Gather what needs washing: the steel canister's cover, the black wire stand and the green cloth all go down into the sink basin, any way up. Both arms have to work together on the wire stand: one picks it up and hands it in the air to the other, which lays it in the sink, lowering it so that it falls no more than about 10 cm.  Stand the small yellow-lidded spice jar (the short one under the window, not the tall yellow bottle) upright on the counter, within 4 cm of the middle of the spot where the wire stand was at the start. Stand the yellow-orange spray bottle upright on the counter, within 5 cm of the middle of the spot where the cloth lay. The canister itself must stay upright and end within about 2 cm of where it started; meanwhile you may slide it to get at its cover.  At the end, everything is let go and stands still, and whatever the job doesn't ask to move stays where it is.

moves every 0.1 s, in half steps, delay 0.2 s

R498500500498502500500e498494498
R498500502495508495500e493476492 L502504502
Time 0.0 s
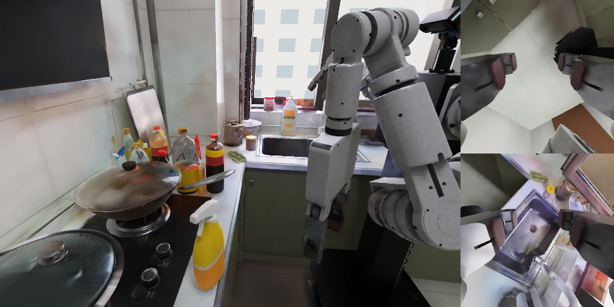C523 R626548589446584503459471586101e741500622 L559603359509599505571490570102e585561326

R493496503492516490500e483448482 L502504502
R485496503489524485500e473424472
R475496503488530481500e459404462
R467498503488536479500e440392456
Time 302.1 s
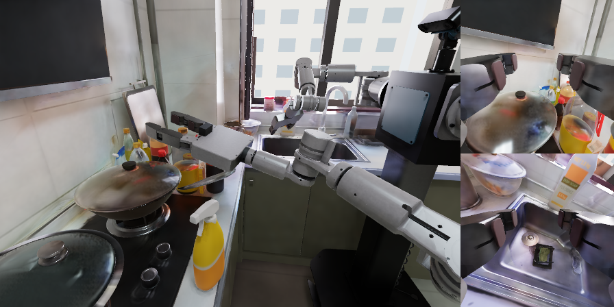C523 R582607604504553585596474512101e600512580 L448548425411480541543493590101e593571313

hold
hold
hold
L498500498e501506504
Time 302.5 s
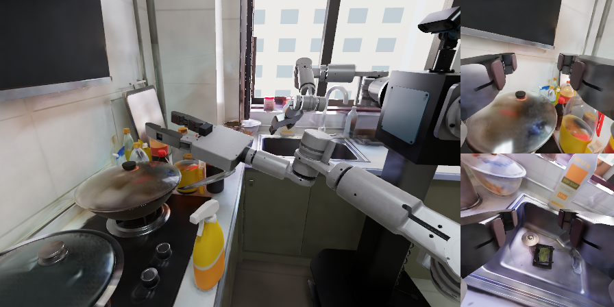C523 R582607604504553585596474512101e600512580 L448548425411480541543493590101e593571313

L492498492502494500500e498508510
L483496482504488501500e492504519
L480496479504486499500e490504527
L473496472504482499500e489506532
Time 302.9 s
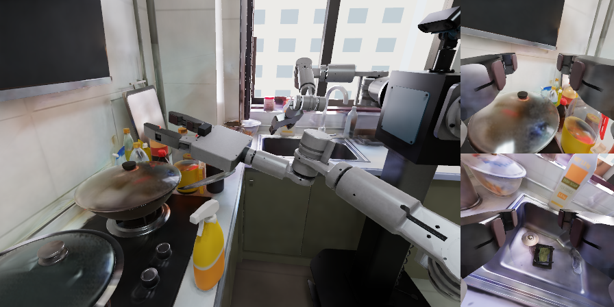C523 R582607604504553585596474512101e600512580 L447548423409480537540492591101e593572314

L473496465504478499500e485506542
L476500458505474497500e484506548
L481504455507470495500e482504555
L488508452508468493500e481502561
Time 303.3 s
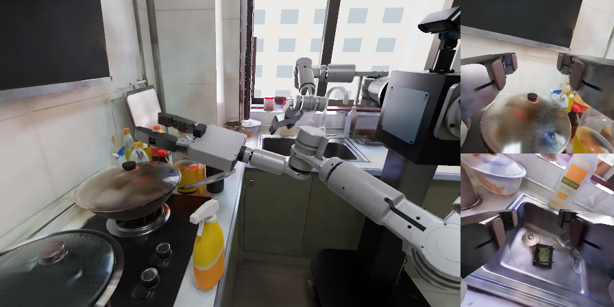C523 R582607604504553585596474512101e600512580 L441547416405480522525488596101e590574322

L497514450506468491500e482502564
L507518448504466491500e484500566
L521524449505464489500e484498572
L535528454503464486500e488494575
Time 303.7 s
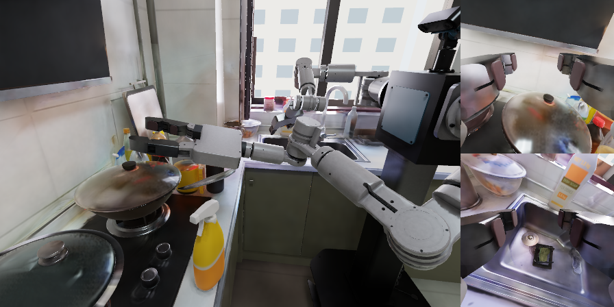C523 R582607604504553585596474512101e600512580 L439550403401485497499483599101e586574334

L548532457503466484500e490492576
L562536460503466484500e492490574
L574536463501466484500e494488576
L584536471502468482500e498486575
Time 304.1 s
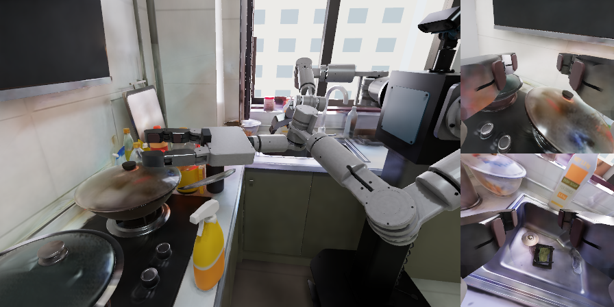C523 R582607604504553585596474512101e600512580 L448556391405495469470482594101e584573350

L593534477502470482500e500484574
L600532481500470482500e501484570
L603528486500472482500e504482566
L602524492501476484500e506482559
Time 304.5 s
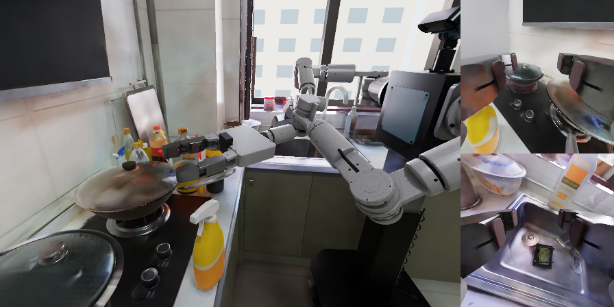C523 R582607604504553585596474512101e600512580 L467564383416507446446487583101e583570365

L597520497501480484500e507484551
L588518499499482485500e506486546
L578514501499484487500e508488541
L563510501500488490500e506490530
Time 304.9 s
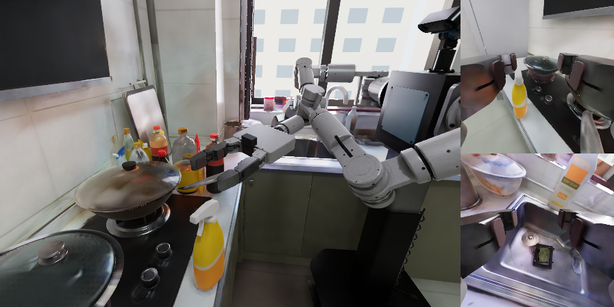C523 R582607604504553585596474512101e600512580 L488569380429516432430494572101e584566377

L547508502502492492500e504492519
L526504502501496496500e502496511
L508502502e501500504
hold
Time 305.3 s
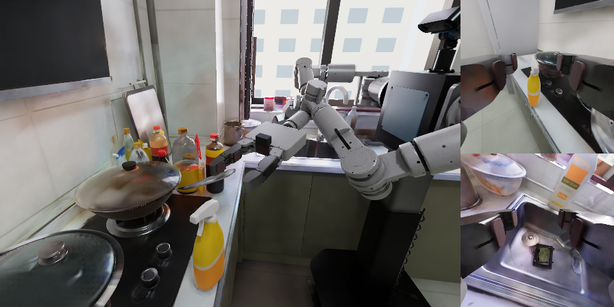C523 R582607604504553585596474512101e600512580 L501570380436521426424499565101e585564383

hold
hold
hold
hold
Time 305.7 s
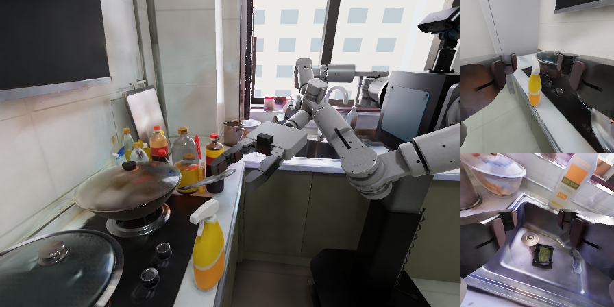C523 R582607604504553585596474512101e600512580 L501570380436521426424499565101e585564383

hold
hold
hold
hold
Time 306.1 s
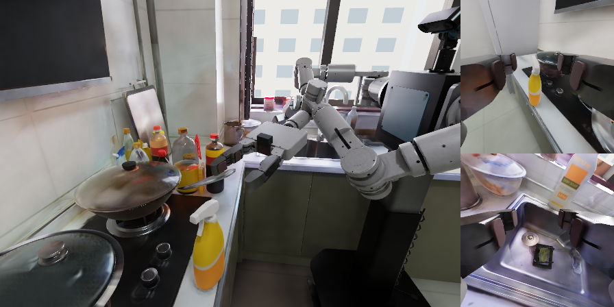C523 R582607604504553585596474512101e600512580 L501570380436521426424499565101e585564383

hold
hold
hold
hold
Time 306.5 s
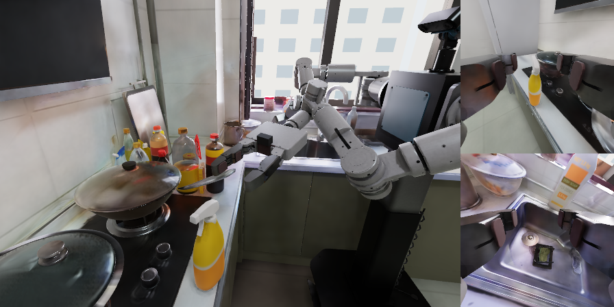C523 R582607604504553585596474512101e600512580 L501570380436521426424499565101e585564383

hold
hold
hold
hold
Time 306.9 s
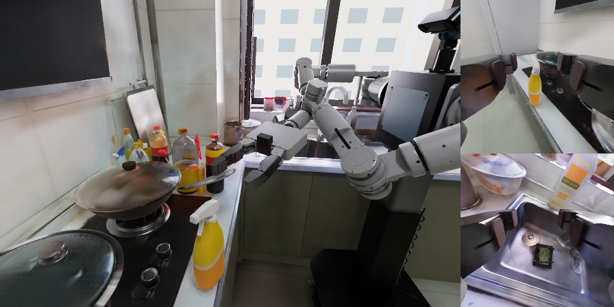C523 R582607604504553585596474512101e600512580 L501570380436521426424499565101e585564383

hold
hold
hold
hold
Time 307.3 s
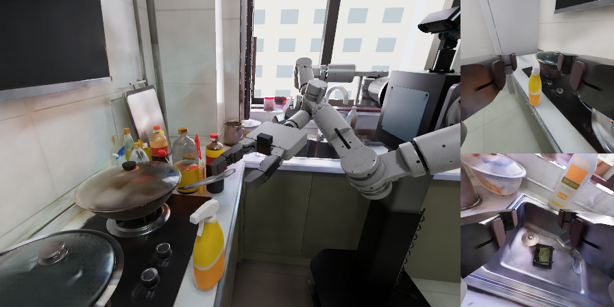C523 R582607604504553585596474512101e600512580 L501570380436521426424499565101e585564383

hold
hold
hold
hold
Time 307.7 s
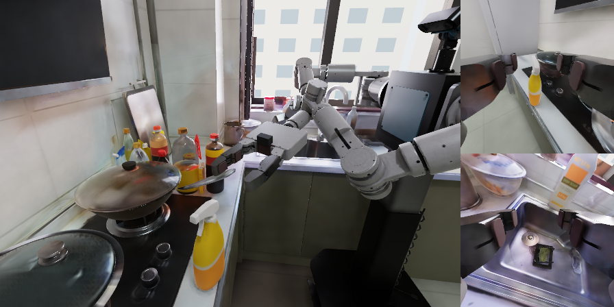C523 R582607604504553585596474512101e600512580 L501570380436521426424499565101e585564383

hold
hold
hold
hold
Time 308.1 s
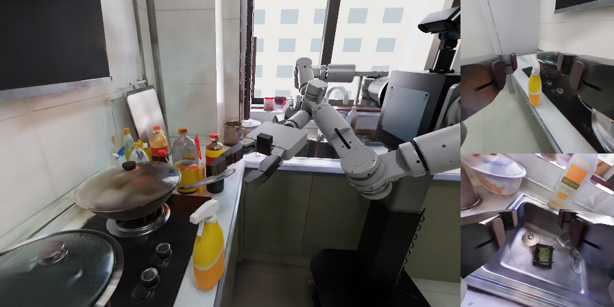C523 R582607604504553585596474512101e600512580 L501570380436521426424499565102e585564383

hold
hold
hold
hold
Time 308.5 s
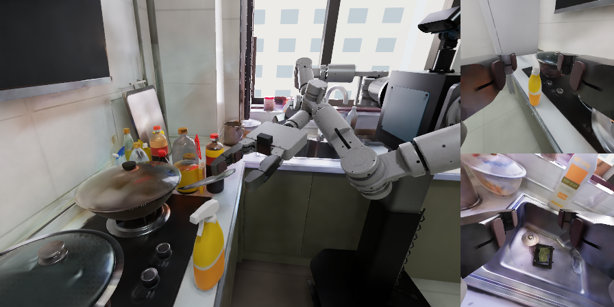C523 R582607604504553585596474512101e600512580 L501570380436521426424499565102e585564383

hold
hold
hold
hold
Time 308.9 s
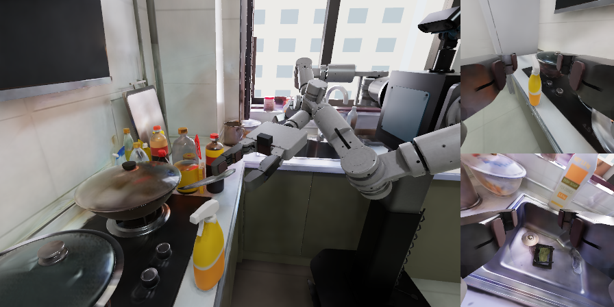C523 R582607604504553585596474512101e600512580 L501570380436521426424499565101e585564383

hold
hold
hold
hold
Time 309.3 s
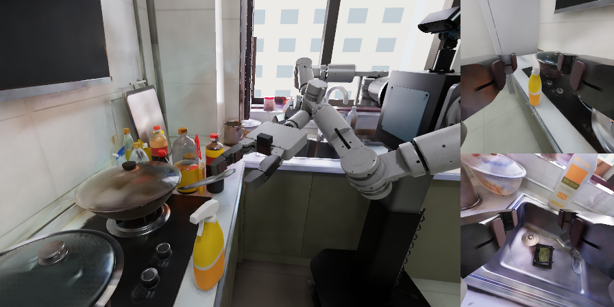C523 R582607604504553585596474512101e600512580 L501570380436521426424499565101e585564383

hold
hold
hold
hold
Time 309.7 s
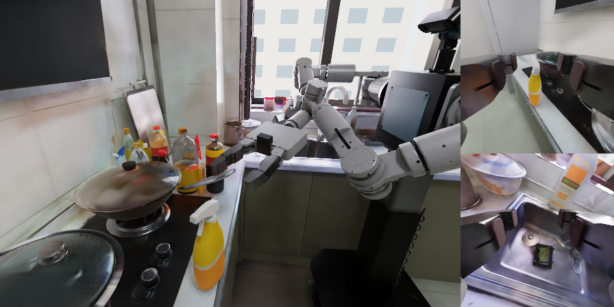C523 R582607604504553585596474512101e600512580 L501570380436521426424499565102e585564383

hold
hold
hold
hold
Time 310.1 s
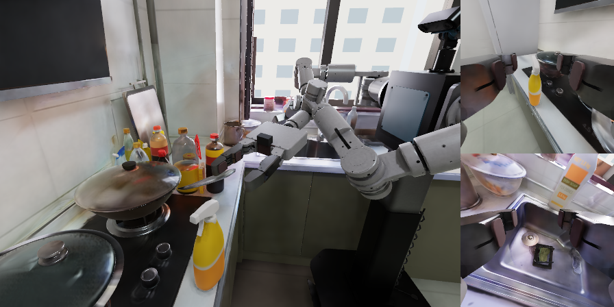C523 R582607604504553585596474512101e600512580 L501570380436521426424499565101e585564383

hold
hold
hold
hold
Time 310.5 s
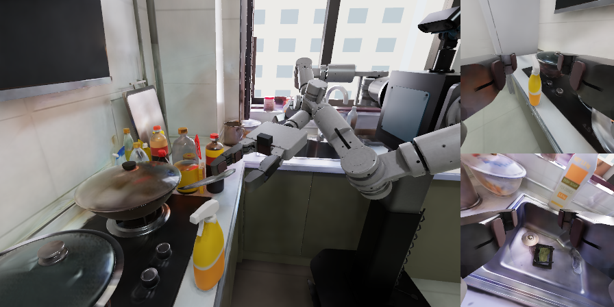C523 R582607604504553585596474512101e600512580 L501570380436521426424499565101e585564383

hold
hold
hold
hold
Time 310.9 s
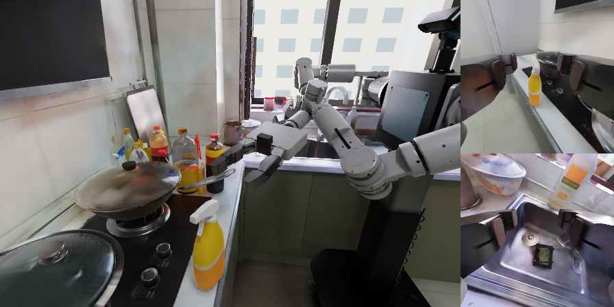C523 R582607604504553585596474512101e600512580 L501570380436521426424499565102e585564383

hold
hold
hold
hold
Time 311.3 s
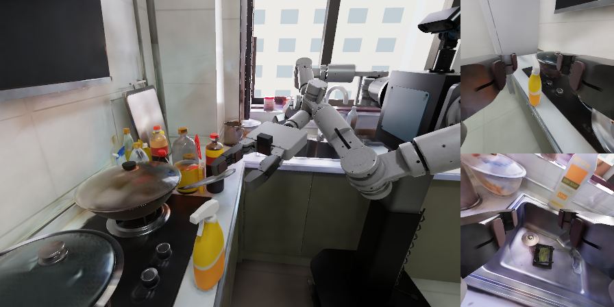C523 R582607604504553585596474512101e600512580 L501570380436521426424499565101e585564383

hold
hold
hold
hold
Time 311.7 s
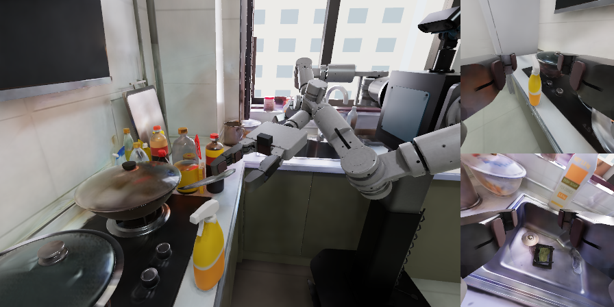C523 R582607604504553585596474512101e600512580 L501570380436521426424499565101e585564383

hold
hold
hold
hold
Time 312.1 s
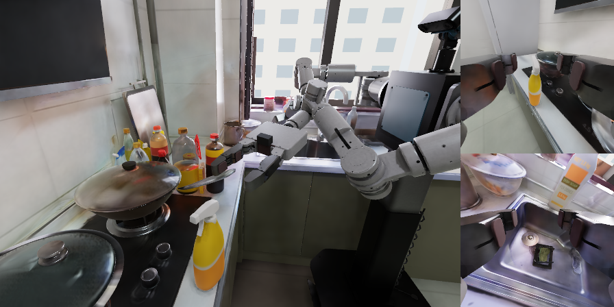C523 R582607604504553585596474512101e600512580 L501570380436521426424499565101e585564383

hold
hold
hold
hold
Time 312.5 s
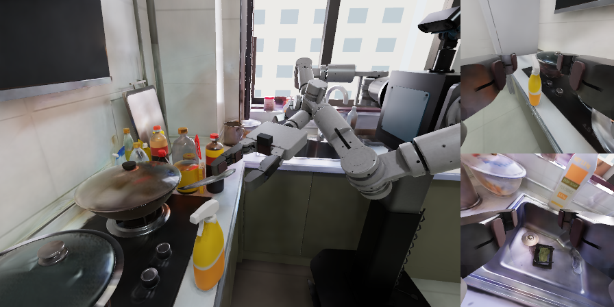C523 R582607604504553585596474512101e600512580 L501570380436521426424499565101e585564383

hold
hold
hold
hold
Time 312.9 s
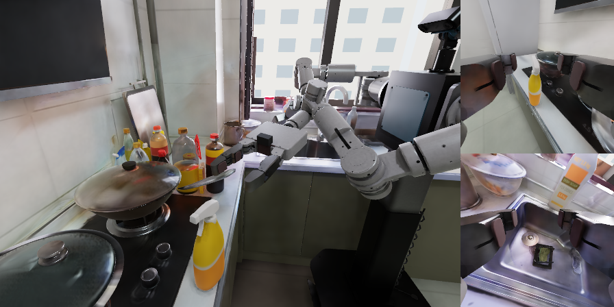C523 R582607604504553585596474512101e600512580 L501570380436521426424499565101e585564383

hold
hold
hold
hold
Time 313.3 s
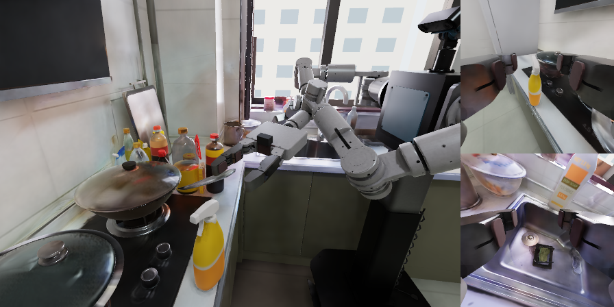C523 R582607604504553585596474512101e600512580 L501570380436521426424499565101e585564383

hold
hold
hold
hold
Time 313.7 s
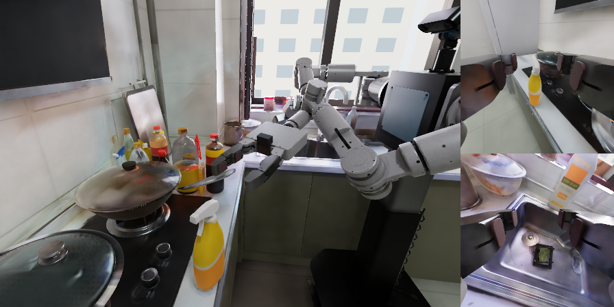C523 R582607604504553585596474512101e600512580 L501570380436521426424499565101e585564383

hold
hold
hold
L495510493
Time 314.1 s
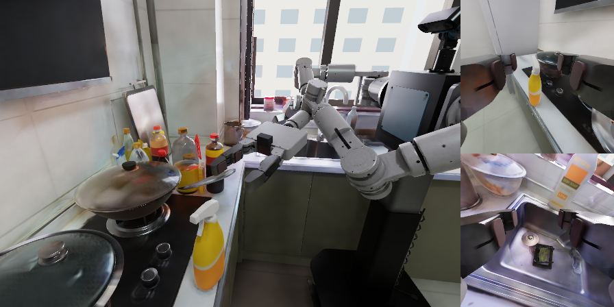C523 R582607604504553585596474512101e600512580 L501570380436521426424499565101e585564383

L491516486
L487520483
L487520483e508530492
L490520481e510534492
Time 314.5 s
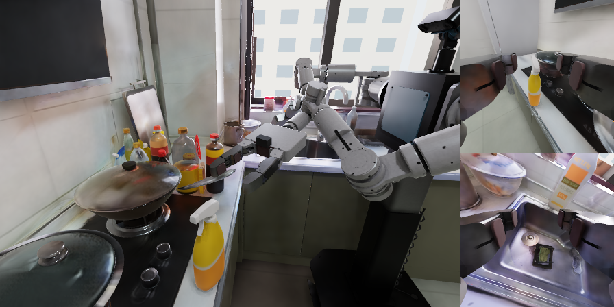C523 R582607604504553585596474512101e600512580 L500572379436521426425499566101e585565382

L494518489500500498500
L492516488
L489518483
L488520481
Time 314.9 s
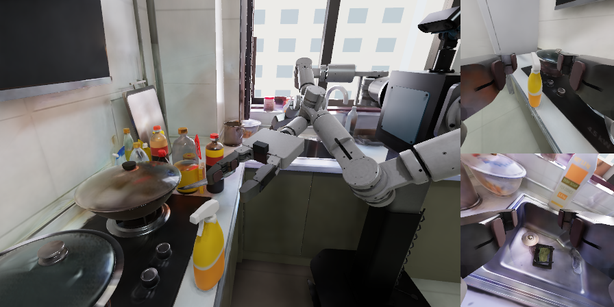C523 R582607604504553585596474512101e600512580 L498576376436521426425499566101e587570380

L488520481e510528492
L487520483e511530494
L494520489
L491510486
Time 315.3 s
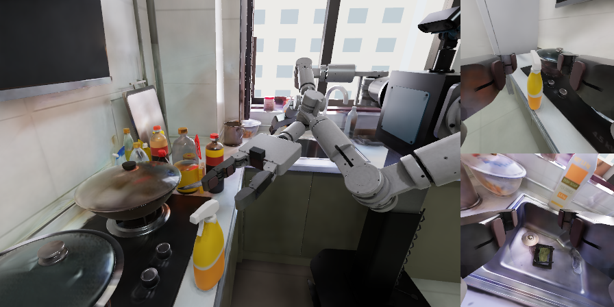C523 R582607604504553585596474512101e600512580 L495579373435521427425499566102e587574377

L484506480
L482506478
L482506478
L482506478e506514491
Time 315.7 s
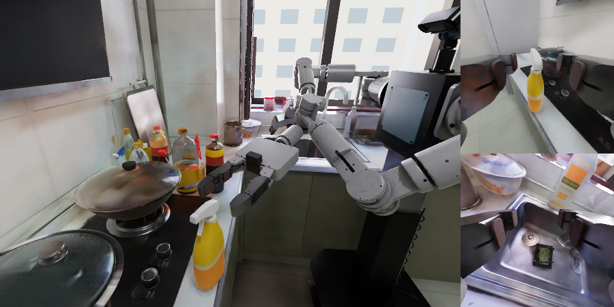C523 R582607604504553585596474512101e600512580 L492581369435521426425500566101e588576375

L482506478e506514491
L491508486
L495502493498498500469
L499502496498500500473
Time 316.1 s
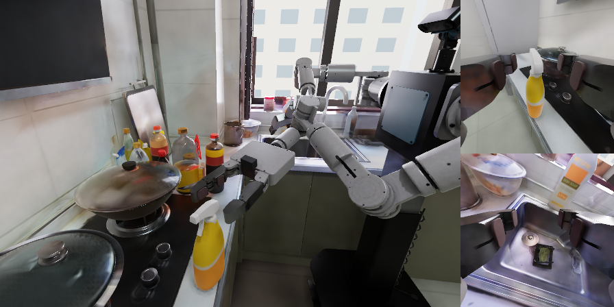C523 R582607604504553585596474512101e600512580 L489582365436521426425499566101e588578372

L498502498500500500484
L498500498500500500484
L498500498500500498488
L498500498500500500485
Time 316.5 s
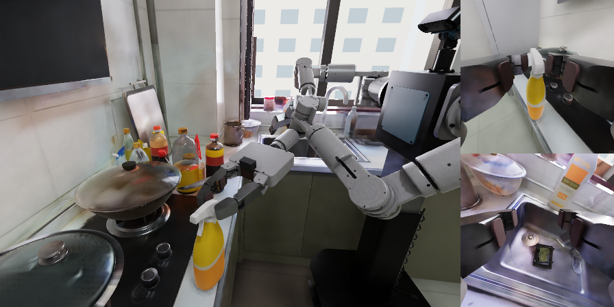C523 R582607604504553585596474512101e600512580 L488583364436521426424500566053e588578372

L498500498500500500489
L498500498500500500492
L495498495500500500496e504508501
L492500490500500500492e504508499
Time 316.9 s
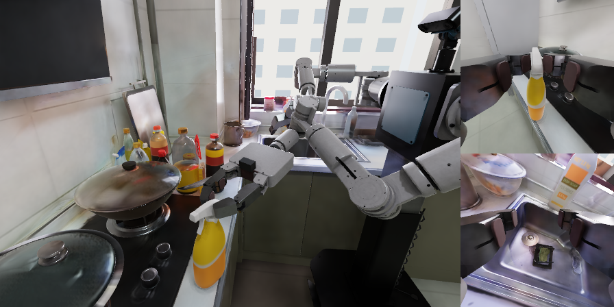C523 R582607604504553585596474512101e600512580 L488583364436521426425501566027e588578371

L489502485500500500496
L485500482
L484500480500500500495
L483500482500500500492
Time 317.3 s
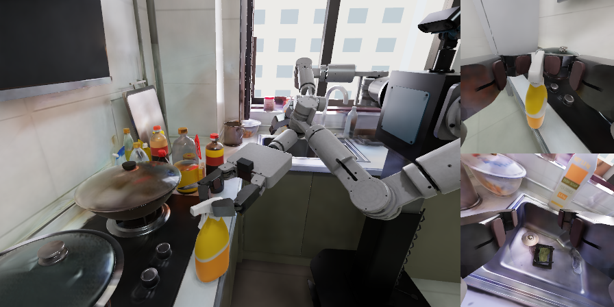C523 R582607604504553585596474512101e600512580 L486583362436521426425500566011e588579370

L489500485
L494500490
L497498495
L498496498
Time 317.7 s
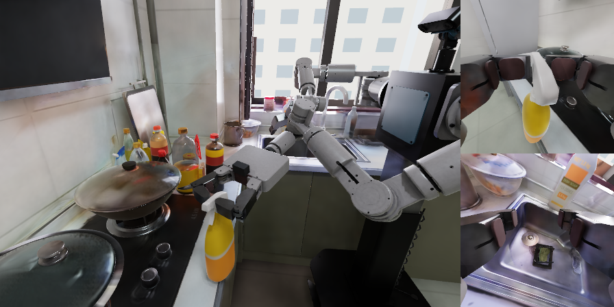C523 R582607604504553585596474512101e600512580 L484584359436521426425501566000e588579368

L500478498
L500462500
L498434500
L498412500
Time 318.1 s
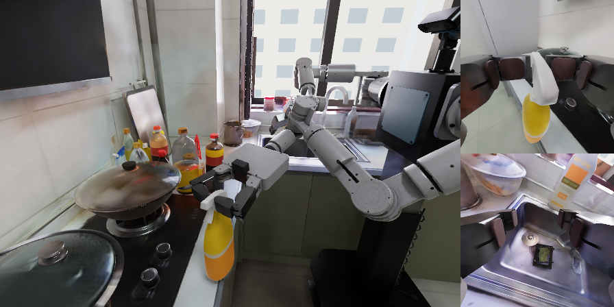C523 R582607604504553585596474512101e600512580 L483581359436521427425501566000e587577368

L498400502
L500400500
L500404500
L498402500
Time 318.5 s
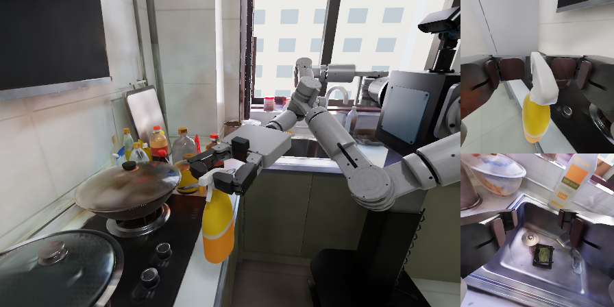C523 R582607604504553585596474512101e600512580 L483563358436521426425502566000e583568368

L498400500
L500400500
L500400502
L500402502
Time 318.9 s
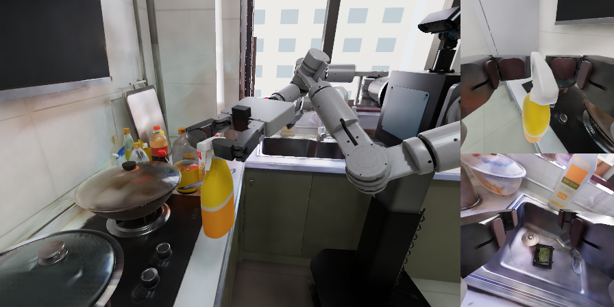C523 R582607604504553585596474512101e600512580 L483543358436521426425502566000e580555370

L500442500
L500482500
hold
hold
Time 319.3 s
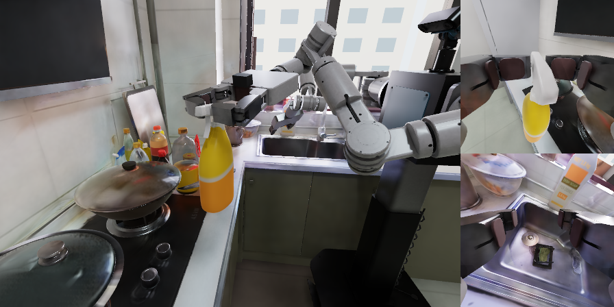C523 R582607604504553585596474512101e600512580 L483528358436521426424500566000e579545372

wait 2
L490496510500504502500e500500502
L462486541499516504500e500502500
L432472588496532507500e500506498
L413462635495546511500e499510494
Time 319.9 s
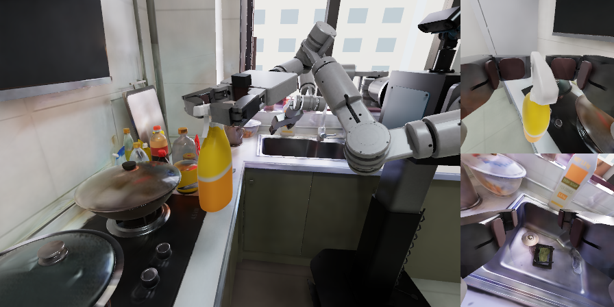C523 R582607604504553585596474512101e600512580 L481527360433520428427500568000e579545372

L412454677495558513500e498514489
L427448715497566516500e499516487
L456444742498568518500e499516487
L492442754500568518500e500516490
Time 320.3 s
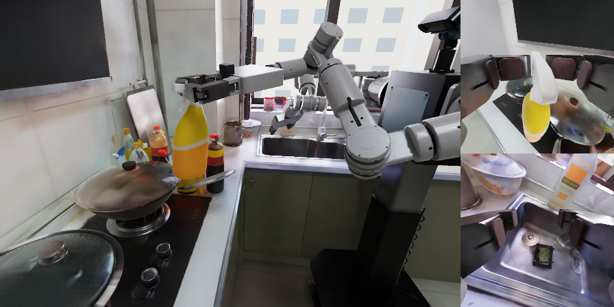C523 R582607604504553585596474512101e600512580 L464518394410512458457497590000e579547371

L527446752502568517500e501516488
L555450729505562515500e501516488
L568456687505552513500e500514490
L566468639504540511500e500510492
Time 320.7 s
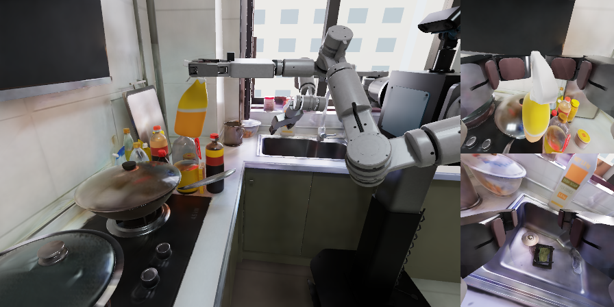C523 R582607604504553585596474512101e600512580 L464506447400499508508495600000e579550369

L542482579503522507500e501506496
L517494526500508502500e500500500
L503500503
hold
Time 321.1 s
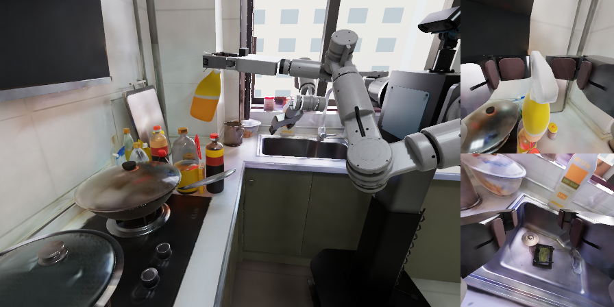C523 R582607604504553585596474512101e600512580 L476501472405492531532494595000e579552367

hold
hold
L499506512e501500506
L500524545498506500500e503502513
L501548588494514499500e504508519
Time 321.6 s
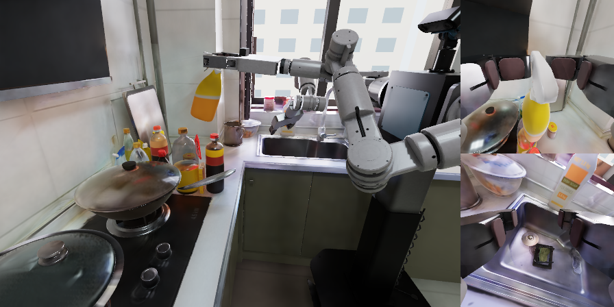C523 R582607604504553585596474512101e600512580 L475501472405492532532494595000e579552368

L506572624492520498500e506510528
L514596650491526496500e509512535
L527616670489530495500e511512541
L539632676489532494500e515512546
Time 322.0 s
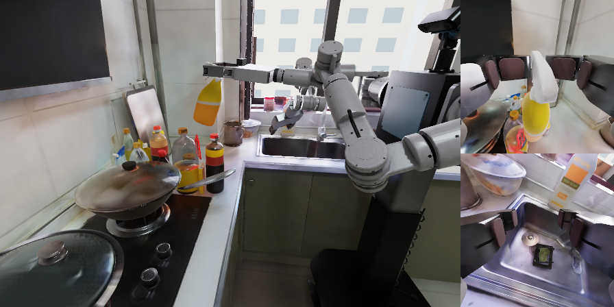C523 R582607604504553585596474512101e600512580 L476512493410494543543498590000e580554372

L554644675489532494500e516512549
L565648663492532492500e516512547
L572648647492532492500e517512543
L577636627493530492500e518510541
